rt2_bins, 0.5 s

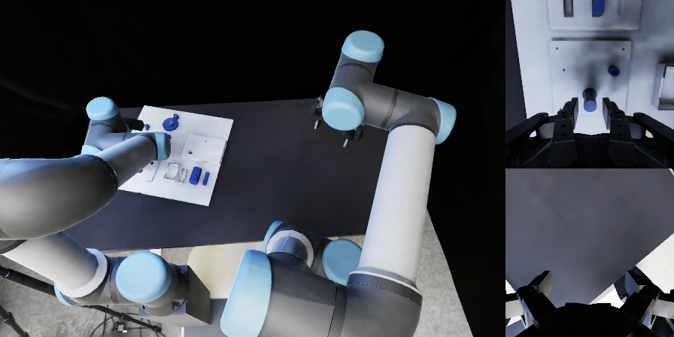R 323 -254 313, 0 0 -100, -69 -73 0, 85. L 414 369 66, -1 0 -100, -25 -97 0, 30. Camera -166 -8 1007, 49 -3 -87, -6 -100 0

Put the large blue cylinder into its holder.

0 128 128 128 128 128 128 0 115 64 138 127 127 128 96
